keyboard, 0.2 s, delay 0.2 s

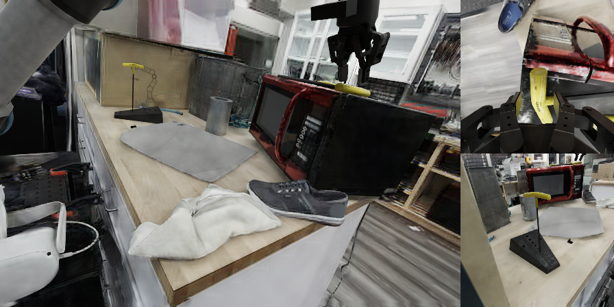R 285 -27 548, 39 91 17, -40 0 92, 45. Camera 301, 7 37 93, 98 -18 0

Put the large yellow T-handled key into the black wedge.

> f4 x1
